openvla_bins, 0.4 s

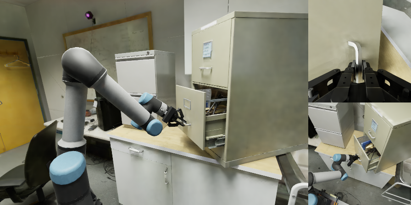R 175 124 906, 79 51 34, -55 83 4, 11. Camera 563, -6 -97 -23

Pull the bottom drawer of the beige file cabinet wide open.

110 130 124 128 128 128 0
